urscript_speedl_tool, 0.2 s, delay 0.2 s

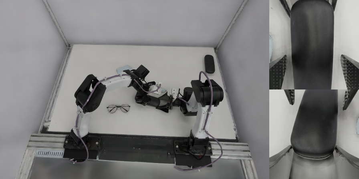R 132 943 439, -98 11 16, 16 0 99, 60. L 61 916 457, 60 78 -20, -30 -2 -95, 82. Camera 960, -1 87 49, 100 2 0

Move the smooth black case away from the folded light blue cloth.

speedl(in_tool([0.000, 0.000, 0.000, 0.00, 0.00, 0.00]), a=5) # right
rq_move(102) # right
speedl(in_tool([-0.006, 0.003, 0.010, 0.00, 0.00, 0.00]), a=5) # left
rq_move(27) # left
